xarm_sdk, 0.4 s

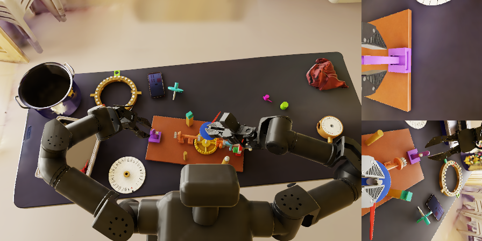R 390 -52 214, 38 60 -71, 85 -53 1, 12. L 425 243 94, -7 -50 -86, 99 -13 0, 38. Camera -47 52 1351, 39 2 -92, 1 -100 -2
right.set_servo_cartesian([390.1, -52.5, 214.3, 179.4, -45.0, 58.4])
right.set_gripper_position(95)
left.set_servo_cartesian([424.6, 242.7, 94.3, -180.0, 30.4, 82.6])
left.set_gripper_position(296)

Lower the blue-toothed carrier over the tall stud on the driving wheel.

right.set_servo_cartesian([387.9, -50.8, 193.3, 180.3, -45.0, 57.9])
right.set_gripper_position(0)
left.set_servo_cartesian([424.6, 242.7, 94.1, -179.9, 30.4, 82.7])
left.set_gripper_position(303)
